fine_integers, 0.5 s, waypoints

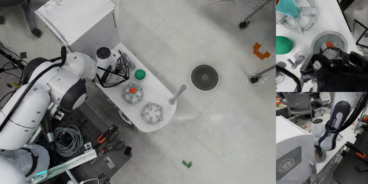R 555 176 19, -1 0 -100, -85 53 1, 65. Camera 391 -257 1376, 15 17 -97, 75 -66 0
55502,17562,1879,15224,-27409,-47,6488

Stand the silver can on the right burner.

55203,9957,17002,12295,-29085,-187,2493
